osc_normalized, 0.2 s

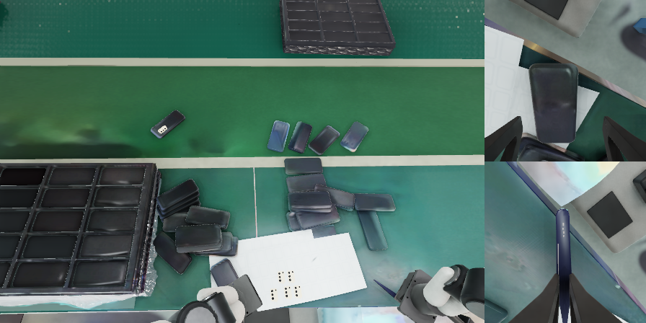R 161 -263 54, 0 0 -100, -75 67 0, 8. L 168 139 89, 0 0 -100, -46 89 0, 64. Camera 187 128 754, 45 -3 -89, -4 -100 2

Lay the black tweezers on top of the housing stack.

[0.027, 0.082, 0.005, -0.002, -0.013, -0.017, 1.00, 0.004, 0.025, 0.014, 0.000, 0.000, 0.000, -0.43]
